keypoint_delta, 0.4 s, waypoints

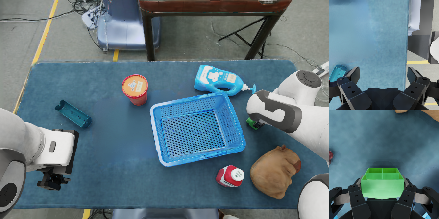R 400 815 292, 0 100 -2, -67 -2 -74, 60. L -282 560 75, 2 100 -3, -2 -3 -100, 85. Camera 868, -2 92 39, 100 2 0

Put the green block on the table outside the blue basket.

R501515503518497524485501487
